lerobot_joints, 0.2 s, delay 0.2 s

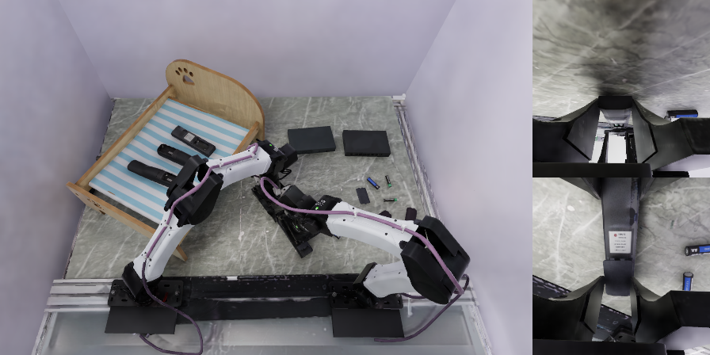R joints 50 78 42 -36 5 17, 159 -122 49, 27 18 -94, 53 -85 -1, 34. L joints -47 138 110 -65 13 -79, 247 -70 15, -20 -13 -97, 52 -85 1, 41. Camera -168 -15 958, 50 -1 -86, 1 -100 2
{"right_j1.pos": 50.2, "right_j2.pos": 77.8, "right_j3.pos": 41.8, "right_j4.pos": -35.8, "right_j5.pos": 5.4, "right_j6.pos": 17.0, "right_grip.pos": 39, "left_j1.pos": -46.9, "left_j2.pos": 137.8, "left_j3.pos": 109.7, "left_j4.pos": -64.8, "left_j5.pos": 13.3, "left_j6.pos": -78.6, "left_grip.pos": 47}

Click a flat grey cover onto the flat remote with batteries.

{"right_j1.pos": 50.1, "right_j2.pos": 78.4, "right_j3.pos": 38.7, "right_j4.pos": -33.1, "right_j5.pos": 5.7, "right_j6.pos": 17.4, "right_grip.pos": 0, "left_j1.pos": -46.9, "left_j2.pos": 137.8, "left_j3.pos": 109.7, "left_j4.pos": -64.8, "left_j5.pos": 13.3, "left_j6.pos": -78.6, "left_grip.pos": 0}
